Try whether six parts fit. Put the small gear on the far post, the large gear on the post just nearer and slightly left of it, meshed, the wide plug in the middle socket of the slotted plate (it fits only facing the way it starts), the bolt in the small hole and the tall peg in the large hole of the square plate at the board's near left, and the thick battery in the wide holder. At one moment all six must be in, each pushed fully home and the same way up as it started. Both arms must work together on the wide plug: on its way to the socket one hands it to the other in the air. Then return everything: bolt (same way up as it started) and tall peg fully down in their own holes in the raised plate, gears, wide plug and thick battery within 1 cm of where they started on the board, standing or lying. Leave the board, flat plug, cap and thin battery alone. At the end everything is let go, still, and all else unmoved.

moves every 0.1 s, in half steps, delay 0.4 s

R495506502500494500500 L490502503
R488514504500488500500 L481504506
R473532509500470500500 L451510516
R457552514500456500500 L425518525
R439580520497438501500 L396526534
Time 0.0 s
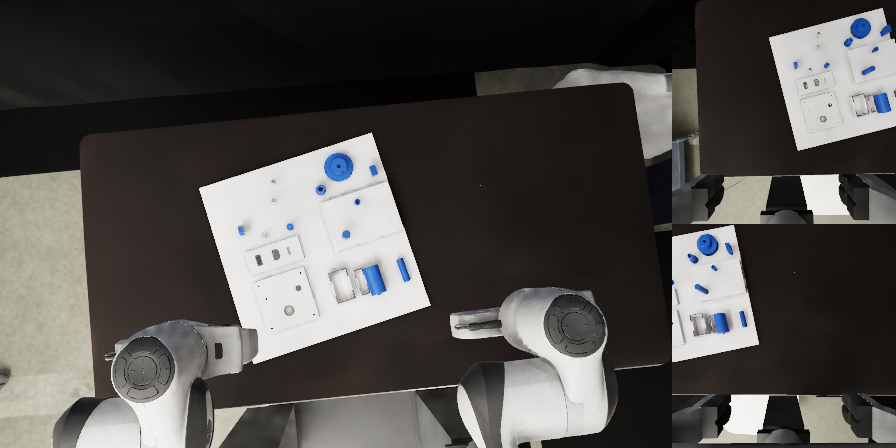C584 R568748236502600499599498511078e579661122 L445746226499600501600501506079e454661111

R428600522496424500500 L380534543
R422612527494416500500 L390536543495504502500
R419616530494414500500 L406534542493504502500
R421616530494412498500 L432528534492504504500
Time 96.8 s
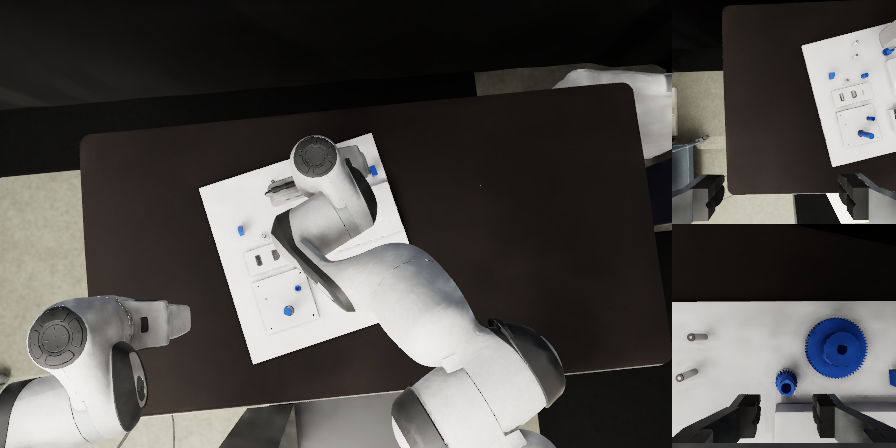C584 R491809298500600499595500531037e542692214 L418752235498600501600501506078e451656128

R499540502
R499548504
R495548509
R493546512
R493536514
R492526516
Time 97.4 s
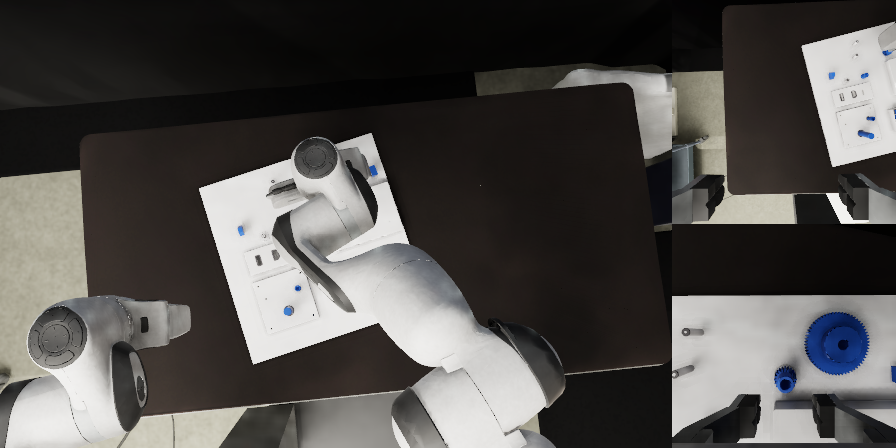C584 R492811297501600498595500531037e542692214 L418752235498600501600501506078e451656128

R492520516
R491516518
R492516516
R493514514
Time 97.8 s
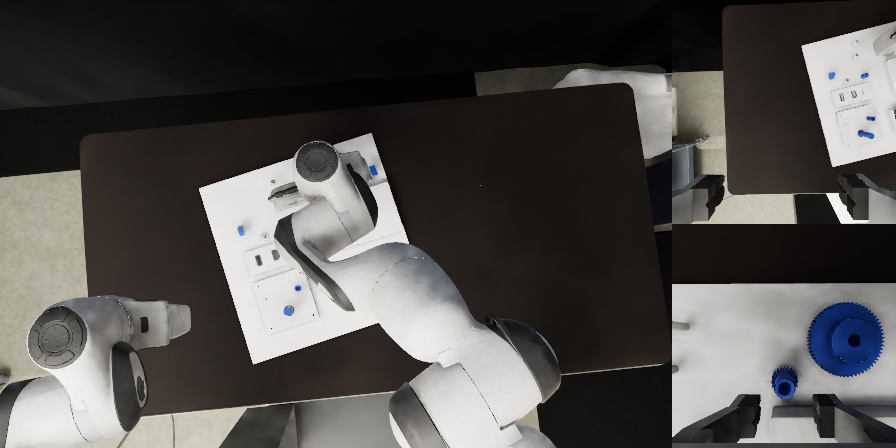C584 R493815296501600498595500531037e541694215 L418752235499600501600501506078e451656128

R494510511
R497504508
hold
R500496500
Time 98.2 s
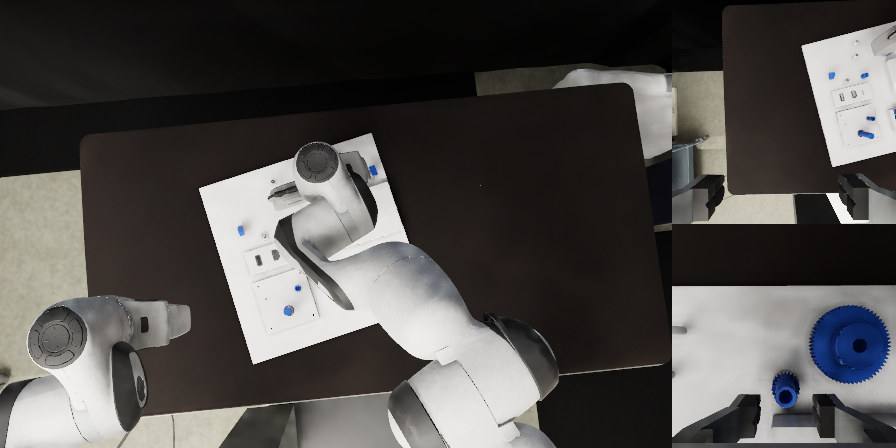C584 R492816297500600499595500531037e541695216 L418752235499600501600501506078e451656128

R501494498
R503496497
R503496497
R503496497
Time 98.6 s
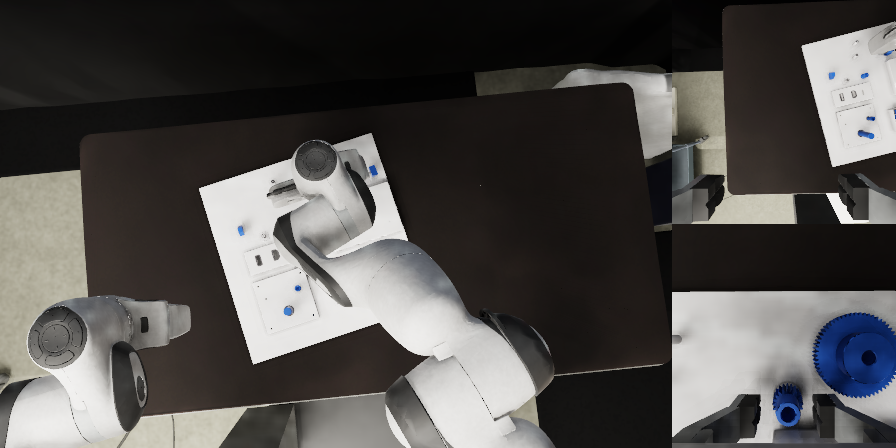C584 R491817298500600500595500531037e541697216 L418752235499600501600501506078e451656128

R503496497
R502496494
R502496494
R502496494
R502496494
R502496494
R502496494
R502496494
R502496494
R502498494
R502498494
R501498496
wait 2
R500500500500500500472
R500502500500500500472
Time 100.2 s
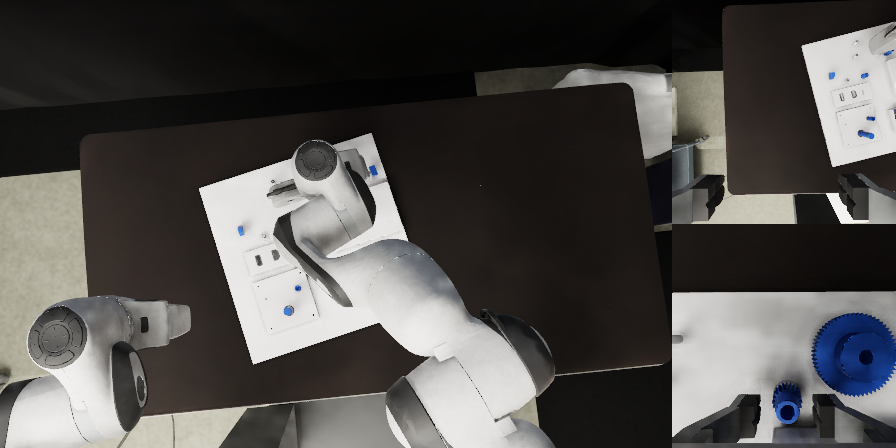C584 R491817298500600500595500531037e541697216 L418752235499600501600501506078e451656128

R500502500500500500487
R499502502500500500495
R499502502500500500495
R499502502500500500495
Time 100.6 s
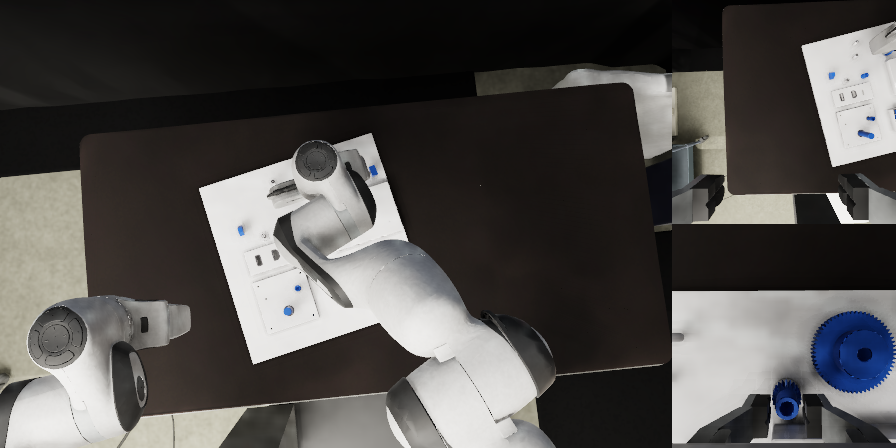C584 R492817298500600500595500531018e541696216 L418752235499600501600501506078e451656128

R499490502500500500504
R499480502
R499460502
R500444500
R472432500
R448426498
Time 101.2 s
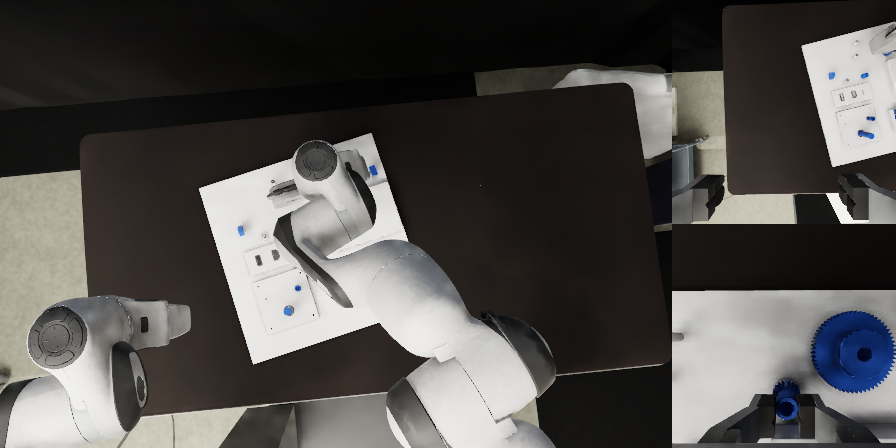C584 R492816298500600499595500531015e541696216 L418752235499600501600501506078e451656128

R404444499
R371464501
R376500512
R396532521
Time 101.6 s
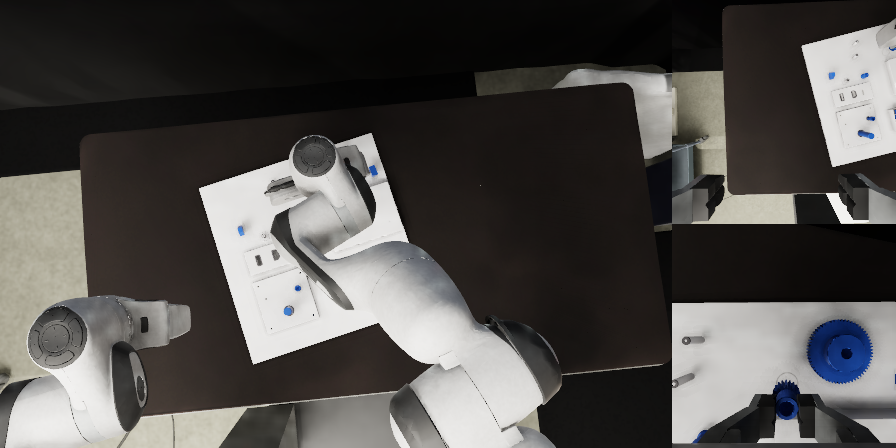C584 R490809298500600499595500530015e541693214 L418752235499600501600501506078e451656128

R432556533
R461566537
R480556537
R486542533
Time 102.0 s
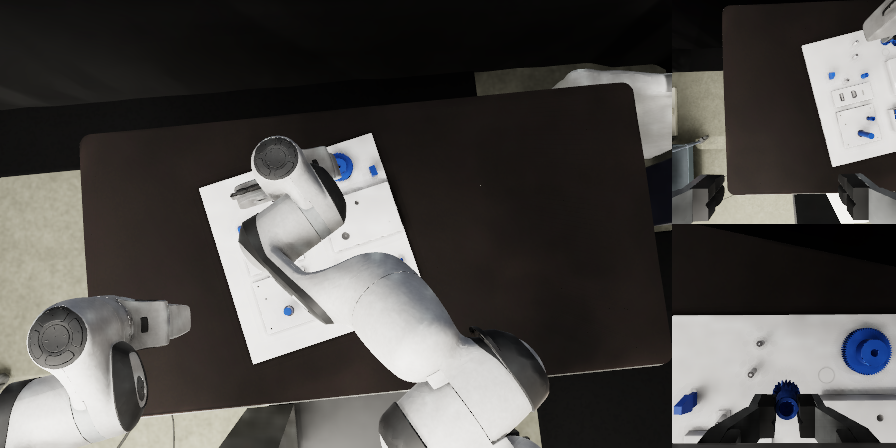C584 R475801295500600499595500530015e537693211 L418752235499600501600501506078e451656128

R487524529
R488514526
R490510522
R492510521
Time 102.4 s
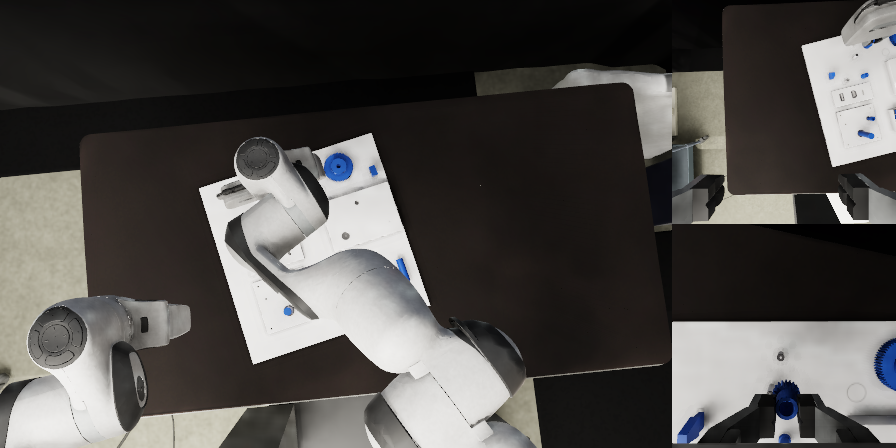C584 R470807297501600499595499531015e533700213 L418752235499600501600501506078e451656128

R493512519
R494512517
R494510515
R495506509
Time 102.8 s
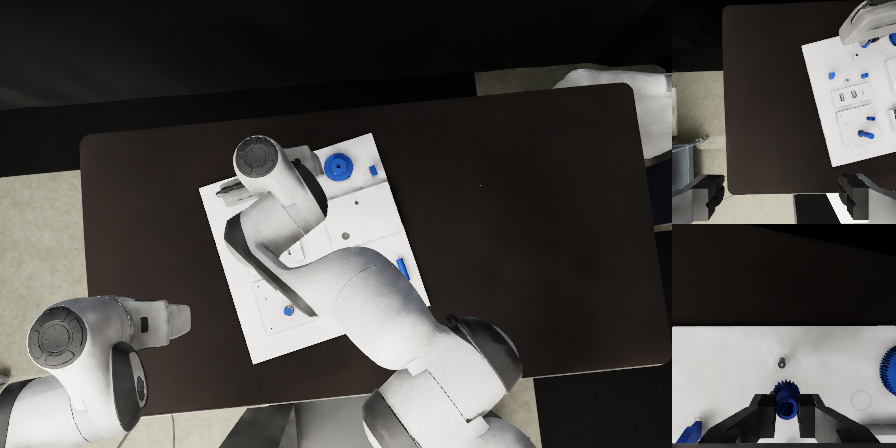C584 R469808298501600499595500531015e533702214 L418752235499600501600501506078e451656128

R496502505
R498498499
R499494497
R500494496
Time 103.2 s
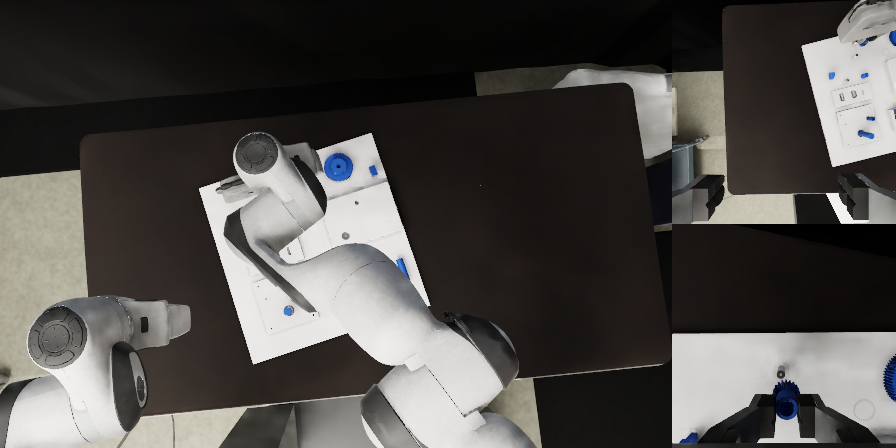C584 R469810300500600500595500530015e532704215 L418752235499600501600501506078e451656128

R500496494
R500496494
R502496494
R503496497
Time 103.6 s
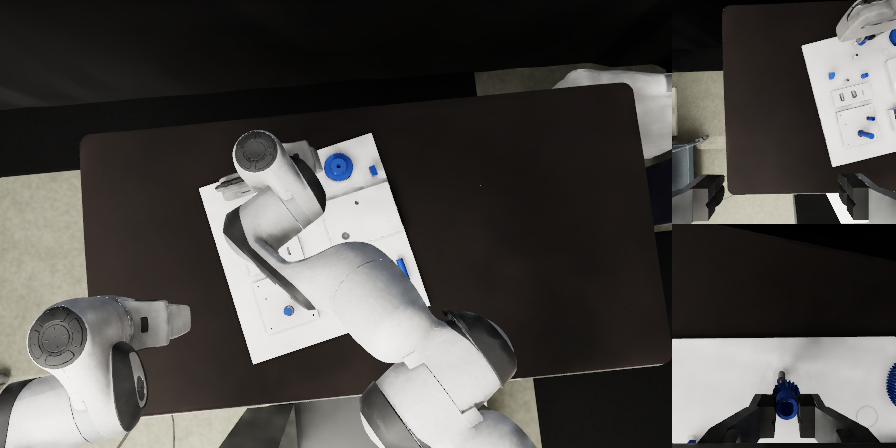C584 R468810301500600500595500530015e532705216 L418752235499600501600501506078e451656128

R503496497
R503496497
R503496497
R503496497
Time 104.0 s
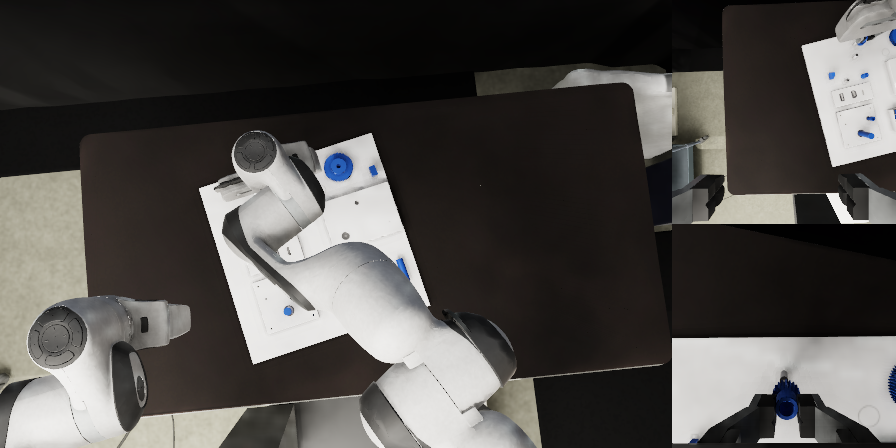C584 R468810300500600500595500530015e532705216 L418752235499600501600501506078e451656128

R503496497
R501498496
R502498494
R502500494
R503500497
hold
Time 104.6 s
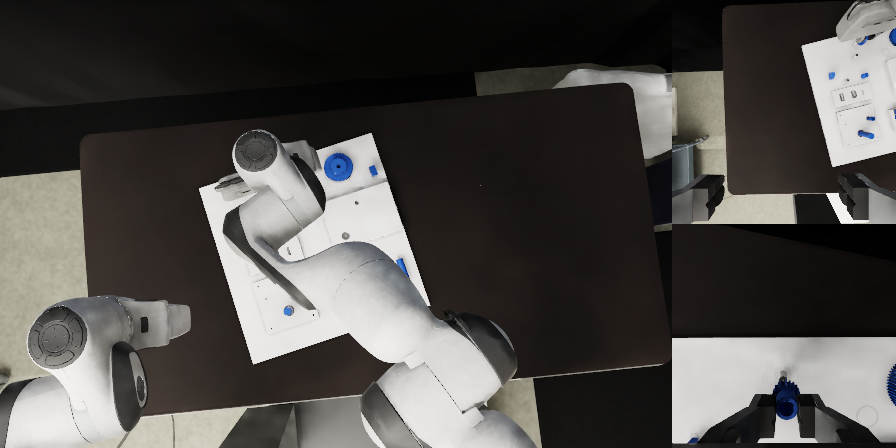C584 R468810301500600500595500531015e532705216 L418752235499600501600501506078e451656128

hold
hold
hold
hold
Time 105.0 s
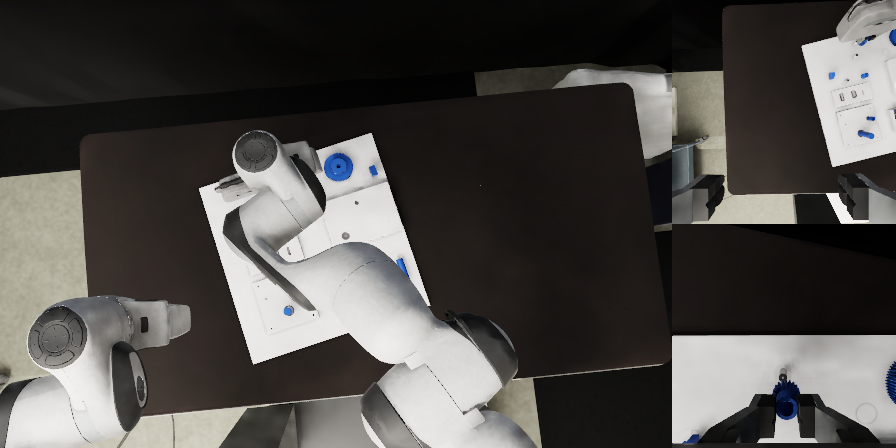C584 R468810300500600499595500531015e532705216 L418752235499600501600501506078e451656128

R497506503
R496510505
R496510505
R496510505
R493512506
R493512506
R493512506
R493512506
R493512508
R493512508
R492510510
R491506512
R492504510
R493502508
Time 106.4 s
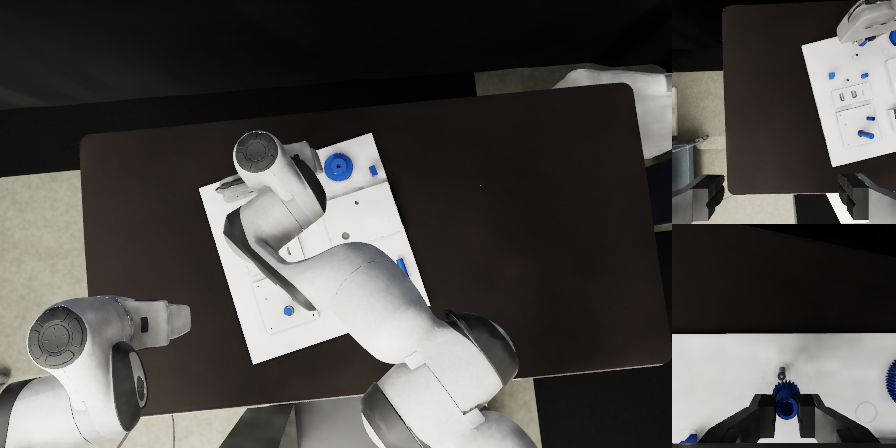C584 R469810300500600499595500531015e532705216 L418752235498600501600501506078e451656128

R494502504
hold
hold
R499500497
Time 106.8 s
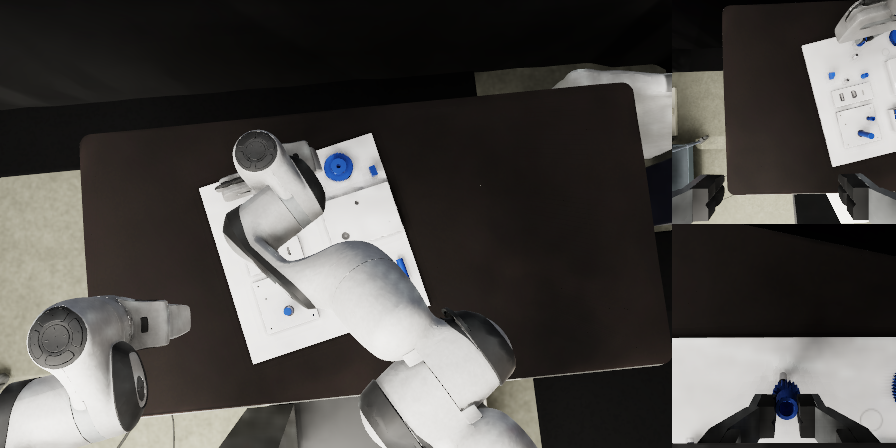C584 R468812301500600499595500530015e532706216 L418752235499600501600501506078e451656128

R499500497
hold
R500500500
R500502500
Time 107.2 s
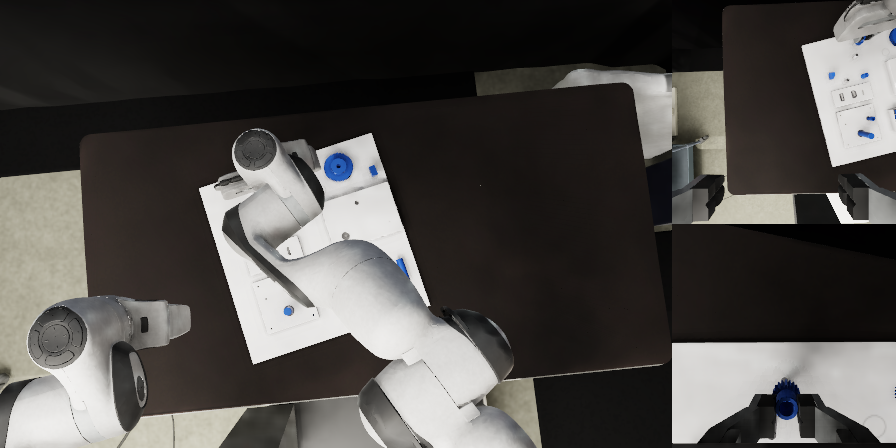C584 R467812302500600500595500530015e532707216 L418752235499600501600501506078e451656128

hold
R500502500
R499502502
R499502502
R497502501
R499502502
R499502502
hold
R500504500
R500506500
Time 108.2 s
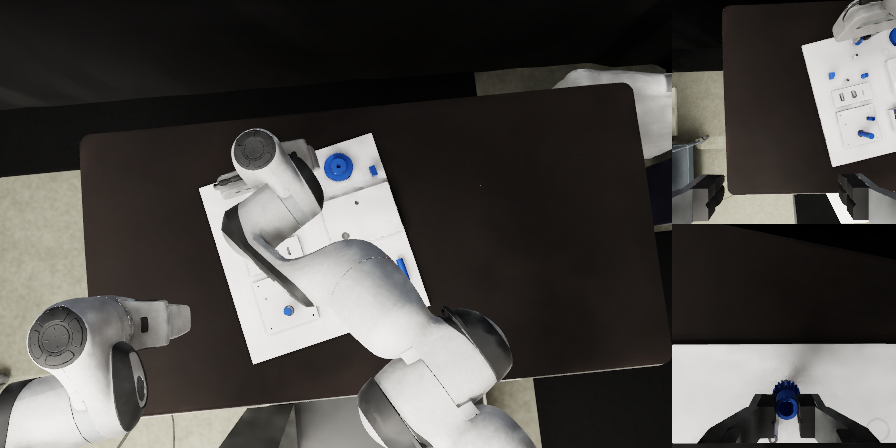C584 R467812302499600500595501530015e532708217 L418752235499600501600501506078e451656128

R500510500
R502514501
R502516501
R502516501
